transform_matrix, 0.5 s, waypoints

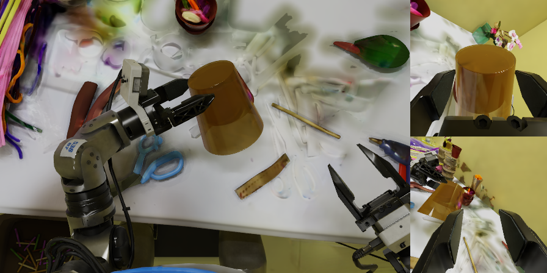R 175 -217 235, 82 57 -10, 56 -73 39, 42. L 296 -24 135, 47 -88 -10, -51 -37 78, 74. Camera 147 -2 704, 13 -6 -99, -1 -100 6
right matrix: -0.151 0.557 0.816 0.175 0.373 -0.733 0.569 -0.217 0.915 0.391 -0.097 0.235; gripper: 0.042
left matrix: 0.719 -0.511 0.471 0.296 0.313 -0.367 -0.876 -0.024 0.621 0.777 -0.104 0.135; gripper: 0.074

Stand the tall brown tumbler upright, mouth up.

right matrix: -0.606 0.487 0.629 0.186 0.525 -0.349 0.776 -0.181 0.597 0.801 -0.045 0.210; gripper: 0.041
left matrix: 0.932 -0.089 0.352 0.301 0.354 0.007 -0.935 -0.043 0.081 0.996 0.039 0.124; gripper: 0.033
